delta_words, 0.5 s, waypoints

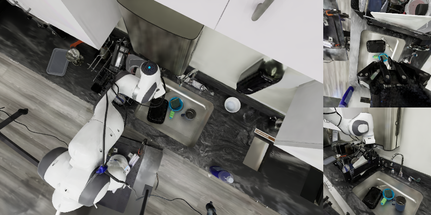R -46 946 256, 1 100 -3, 28 2 96, 24. Camera 1346, 0 99 16, 100 0 0

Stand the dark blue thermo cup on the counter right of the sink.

R right 152 down 141 near 52 tipaway 1 ccw 21 tipleft 1
